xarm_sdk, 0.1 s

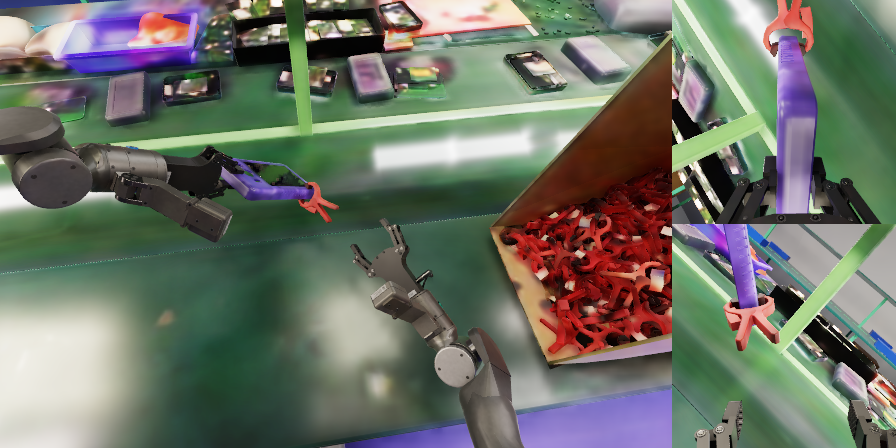R 455 -330 126, 92 40 6, 27 -72 64, 72. L 540 -98 238, 44 -56 -70, -44 55 -71, 22. Camera 155 -225 688, 51 -7 -86, -13 -99 0
right.set_servo_cartesian([454.9, -330.3, 126.0, 84.7, -49.9, 117.6])
right.set_gripper_position(840)
left.set_servo_cartesian([540.3, -98.2, 238.3, -134.6, 0.0, -141.6])
left.set_gripper_position(258)

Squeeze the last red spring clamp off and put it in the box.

right.set_servo_cartesian([483.7, -292.1, 119.2, 89.5, -45.0, 124.8])
right.set_gripper_position(850)
left.set_servo_cartesian([540.4, -98.3, 238.4, -134.6, 0.0, -141.6])
left.set_gripper_position(0)
